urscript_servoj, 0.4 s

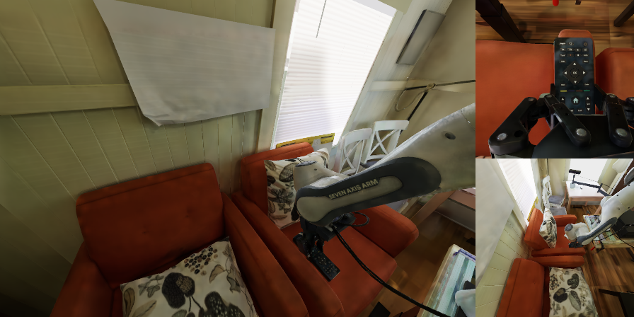R joints 73 35 -41 -126 42 123 2, 351 260 -22, -41 0 -91, 2 100 -1, 55. Camera 256 663 548, 73 -45 -52, -50 -86 3
servoj([1.2774, 0.6078, -0.7185, -2.2073, 0.7297, 2.1421, 0.0407])
rq_move(95)

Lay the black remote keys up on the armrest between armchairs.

servoj([1.1991, 0.7388, -0.6109, -2.1243, 0.8284, 2.1586, 0.0212])
rq_move(210)
